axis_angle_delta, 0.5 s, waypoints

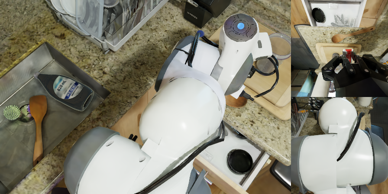R 547 -288 365, 30 -19 -93, 57 82 1, 31. Camera 1 -60 1199, 45 4 -89, 9 -100 0

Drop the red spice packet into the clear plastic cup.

position: 7.1 -11.8 2.0; rotation: -0.61 -0.79 0.03 12.7; gripper: 0.0
